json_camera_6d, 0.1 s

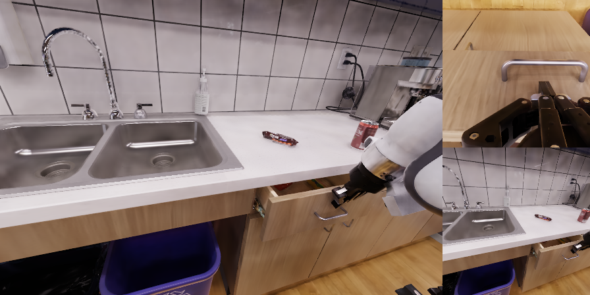R 341 165 525, -14 71 69, -95 10 -29, 0. Camera 462, 6 -89 -44
{"arm": {"position": [0.341, 0.165, 0.525], "rotation": [0.278, 0.701, -0.657, -0.950, 0.100, -0.295], "gripper": 0.000}}

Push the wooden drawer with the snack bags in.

{"arm": {"position": [0.324, 0.151, 0.559], "rotation": [0.241, 0.763, -0.599, -0.955, 0.077, -0.286], "gripper": 0.000}}
